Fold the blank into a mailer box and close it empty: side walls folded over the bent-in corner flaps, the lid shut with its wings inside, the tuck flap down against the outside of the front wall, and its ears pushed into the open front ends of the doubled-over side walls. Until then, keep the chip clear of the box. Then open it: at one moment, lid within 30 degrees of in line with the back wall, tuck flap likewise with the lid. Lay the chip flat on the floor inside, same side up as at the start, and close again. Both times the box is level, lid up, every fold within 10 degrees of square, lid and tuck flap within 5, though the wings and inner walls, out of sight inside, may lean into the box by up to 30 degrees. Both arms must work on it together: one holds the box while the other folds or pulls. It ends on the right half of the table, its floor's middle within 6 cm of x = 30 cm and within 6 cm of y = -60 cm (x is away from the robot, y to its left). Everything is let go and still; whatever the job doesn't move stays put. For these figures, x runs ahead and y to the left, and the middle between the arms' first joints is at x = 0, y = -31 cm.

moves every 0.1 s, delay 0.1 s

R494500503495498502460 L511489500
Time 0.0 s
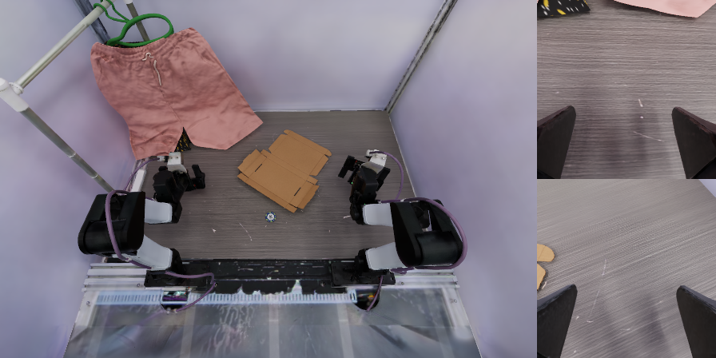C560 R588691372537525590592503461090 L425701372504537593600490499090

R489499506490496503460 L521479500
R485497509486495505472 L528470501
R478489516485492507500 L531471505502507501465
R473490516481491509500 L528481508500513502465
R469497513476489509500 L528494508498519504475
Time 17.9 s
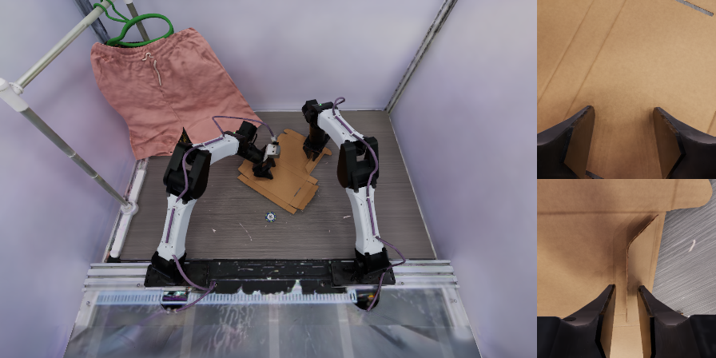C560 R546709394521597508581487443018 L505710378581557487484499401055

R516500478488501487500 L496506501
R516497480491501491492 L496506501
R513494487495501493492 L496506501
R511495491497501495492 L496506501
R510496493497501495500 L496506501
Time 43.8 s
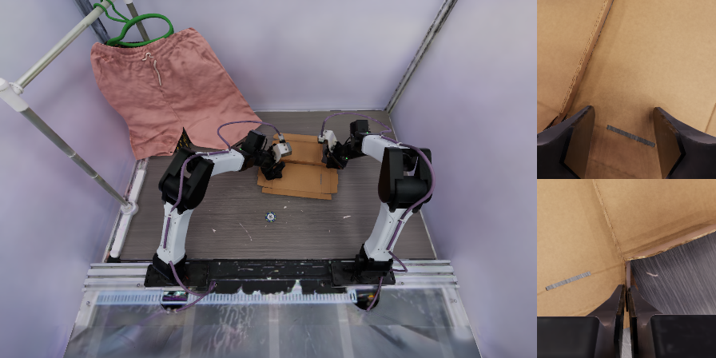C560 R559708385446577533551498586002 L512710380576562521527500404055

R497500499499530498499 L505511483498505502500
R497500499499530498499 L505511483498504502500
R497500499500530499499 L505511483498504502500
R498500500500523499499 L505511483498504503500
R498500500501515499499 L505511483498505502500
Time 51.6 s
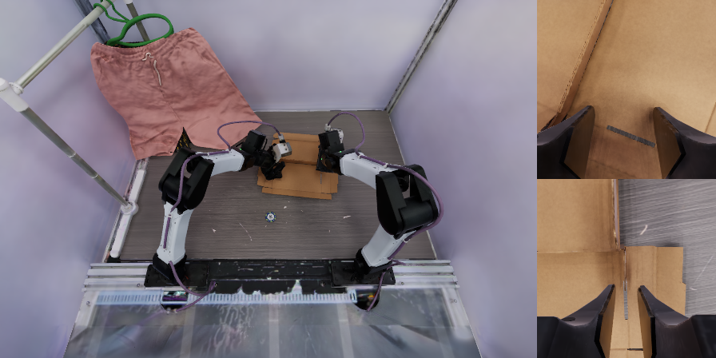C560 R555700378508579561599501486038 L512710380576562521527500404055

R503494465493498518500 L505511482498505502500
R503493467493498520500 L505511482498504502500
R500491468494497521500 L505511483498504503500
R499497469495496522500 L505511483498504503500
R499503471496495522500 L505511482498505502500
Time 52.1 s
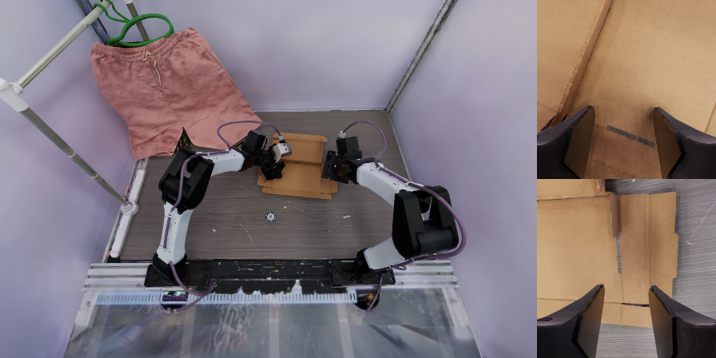C560 R558699364491583555596521484039 L512710380576562521527500404055

R499507475496495521500 L505511482498505502500
R497507480498494519500 L505511482498505502500
R495501488501494517500 L505511482498504502500
R494496496504494512500 L505511483498504503500
R494493501506494510500 L505511483498504503500
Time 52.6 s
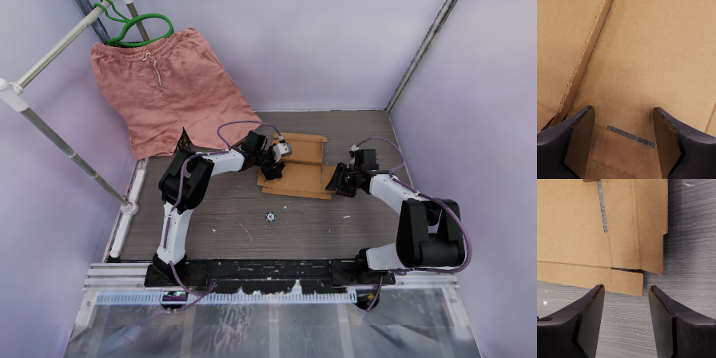C560 R560704354473584547590539480039 L512710380576562521527500404055

R496493503506494509500 L505511482498505502500
R498495501505495509500 L505511482498505502500
R499496499505495508500 L505511482498505502500
R498497499505495508500 L505511483498504502500
R498497498505495508500 L505511483498504503500
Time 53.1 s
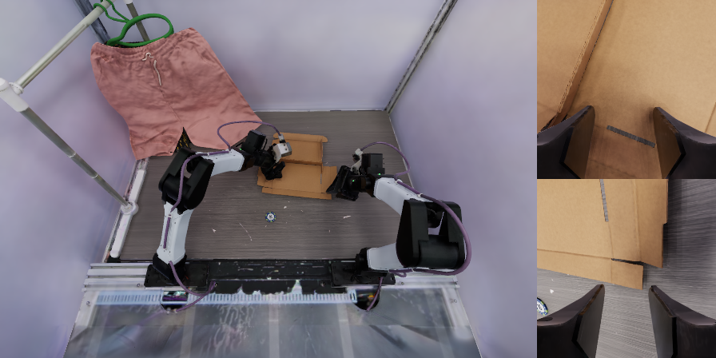C560 R560705351465582546586547481039 L512710380576562521527500404055

R498495502505495506500 L505511483498504503500
R498494504506496504500 L505511482498505502500
R496493506506496503500 L505511482498505502500
R497494506506496502500 L505511482498505502500
R498494506505496502500 L505511482498504502500
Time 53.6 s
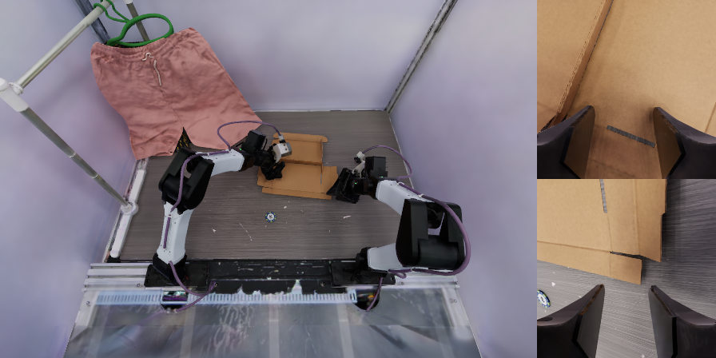C560 R560705350461580546584551482039 L512710380576562521527500404055

R498494506505497501500 L505511482498504503500
R499495505504497501500 L505511483498504503500
R499496505503498501500 L505511483498505502500
R499497504 L505511482498505502500
R500497503 L505511482498505502500
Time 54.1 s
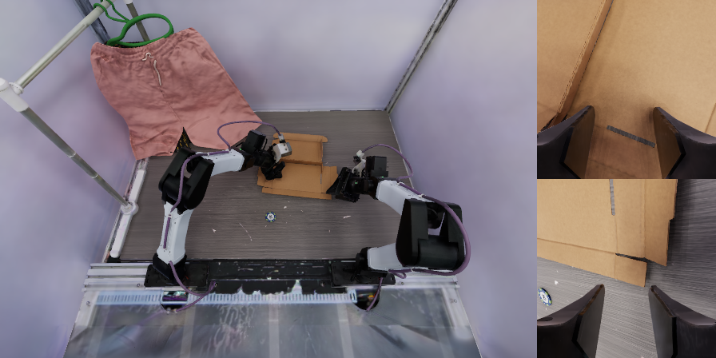C560 R560704351458578547584553487039 L512710380576562521527500404055

R500498502 L505511483498504503500
R501499502 L505511483498504503500
R501499502 L505511482498504502500
R501499502 L505511482498505502500
L505511482498505502500
L505511482498505502500
L505511483498504502500
L505511482498504503500
L505511482498504503500
L505511482498505502500
L505511482498505502500
L505511482498505502500
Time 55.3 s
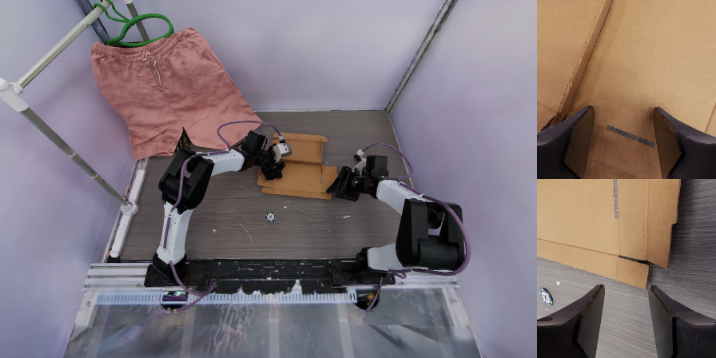C560 R560704352458577548584553488039 L512710380576562521527500404055

L505511482498504502500
L505511483498504503500
L505511483498504503500
L505511482498505502500
L505511482498505502500
L505511482498505502500
R499505498499500497500 L505511482498505502500
R498508497499499495500 L505511483498504503500
R497510497499499493500 L505511483498504503500
R497512497499499492500 L505511483498504503500
R497512497499499494500 L505511482498505502500
R499512498500500495500 L505511482498505502500
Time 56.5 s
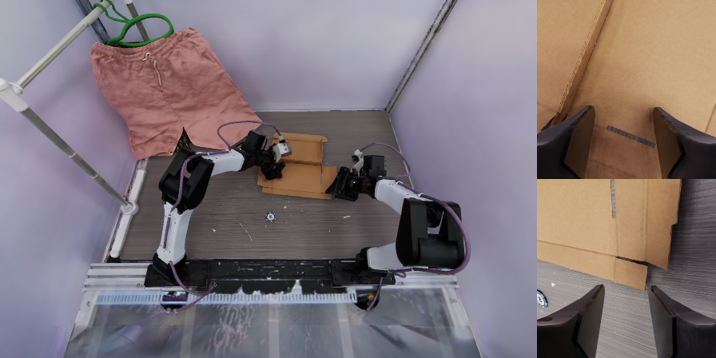C560 R559705352461579547586549488039 L512710380576562521527500404055

R500512498500500497500 L505511482498505502500
R499512498 L505511483498504502500
R498511496 L505511482498504503500
R498510495 L505511482498504503500
R498509494 L505511482498505502500
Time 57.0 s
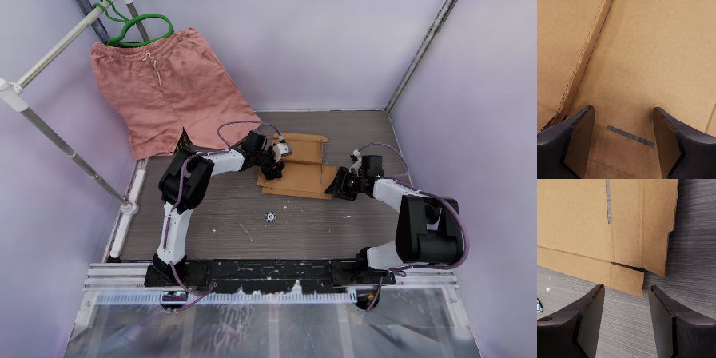C560 R559707353462579547587548488039 L512710380576562521527500404055

R498509493 L505511482498505502500
R498509492 L505511482498505502500
R498509492 L505511482498504502500
R499508493 L505511483498504503500
R500505496 L505511483498504503500
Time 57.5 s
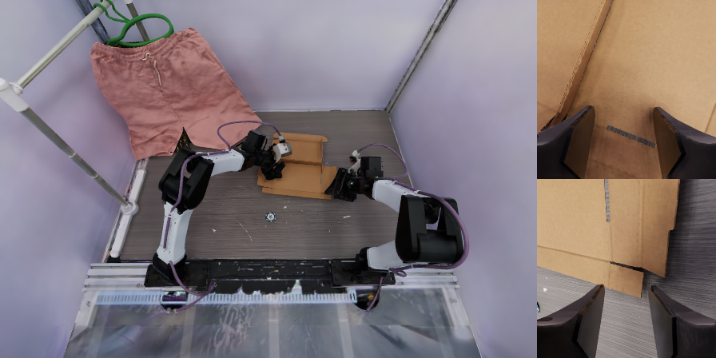C560 R559708352463580547587547488039 L512710380576562521527500404055

R501502499 L505511482498505502500
L505511482498505502500
L505511482498505502500
R499502499 L505511482498504503500
R499503499 L505511483498504503500
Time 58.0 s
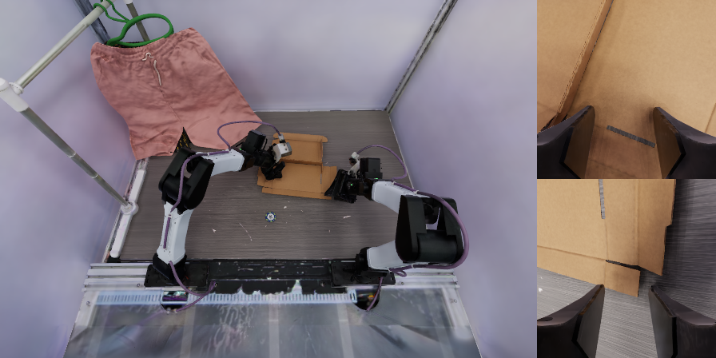C560 R559709351463580547588547488039 L512710380576562521527500404055

R499503499 L505511483498504502500
L505511482498505502500
L505511482498505502500
L505511482498505502500
L505511482498504503500
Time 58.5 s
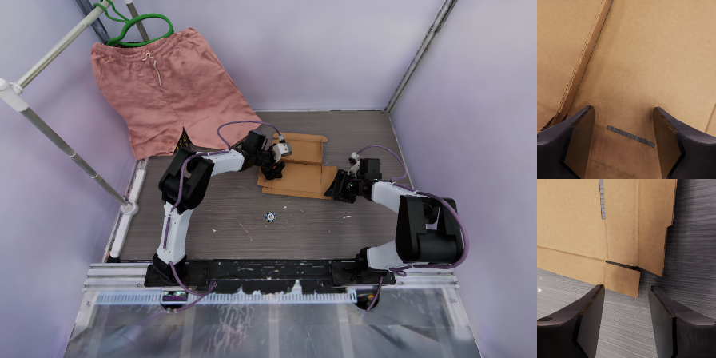C560 R559709352463580548588547489039 L512710380576562521527500404055

L505511483498504503500
R500502499 L505511483498504502500
R500501499 L505511482498505502500
R500501498 L505511482498505502500
R500502498 L505511482498505502500
R497501498 L505511482498504503500
R494501499 L505511483498504503500
R492501499 L505511483498504502500
R491501499 L505511482498505502500
R494501499 L505511482498505502500
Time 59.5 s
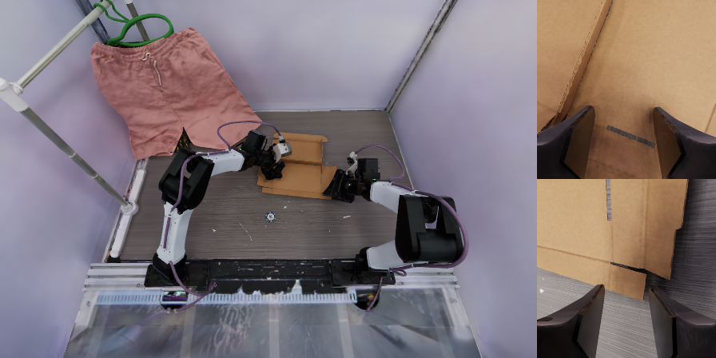C560 R557709352463580547588547490039 L512710380576562521527500404055

R497501499 L505511482498505502500
R497495499 L505511483498504502500
R497490498 L505511483498504503500
R494486499499500496500 L505511483498504503500
R491482499498500492500 L505511482498505502500
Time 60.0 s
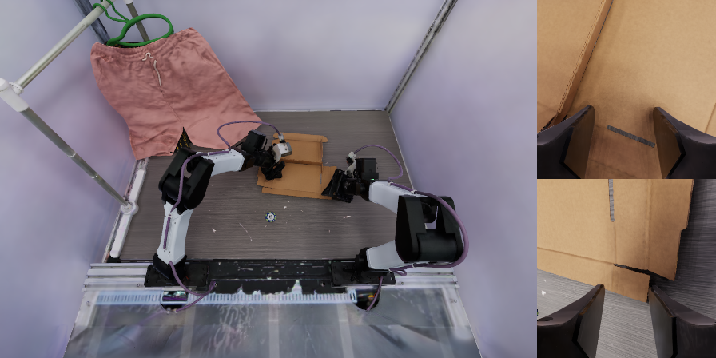C560 R556709352464581547588546489039 L512710380576562521527500404055

R492482500499500493500 L505511482498505502500
R497482504501502495500 L505511482498505502500
R504482509503503498500 L505511482498504502500
R504482511504503499500 L505511482498504503500
R502481512505502500500 L505511483498504503500
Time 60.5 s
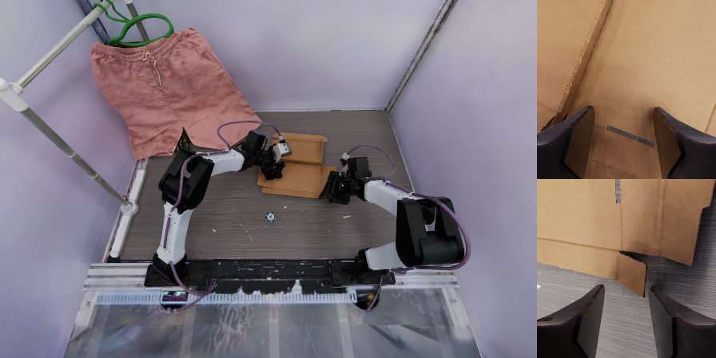C560 R554709348468585542591540488039 L512710380576562521527500404055

R502481513505502500500 L505511482498505502500
R501483512505502500500 L505511482498505502500
R501489508504501500500 L505511482498505502500
R501496502 L505511482498504502500
L505511482498504503500
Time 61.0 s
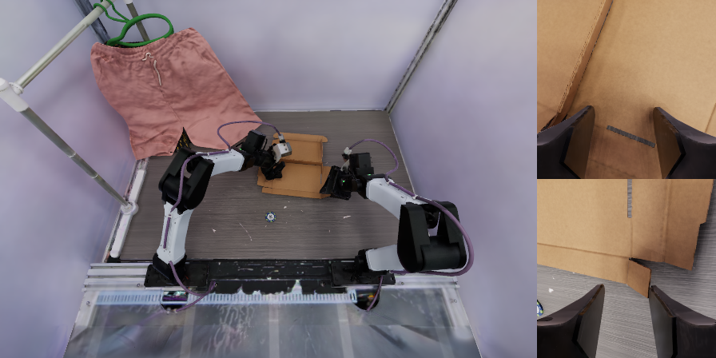C560 R554704352469583547591540489039 L512710380576562521527500404055

R500502499 L505511482498504503500
R500501499 L505511482498505502500
L505511482498505502500
L505511482498505502500
R498500501505502496500 L505511482498504503500
R495498502510505492500 L505511483498504503500
R493497503515507488500 L505511482498504502500
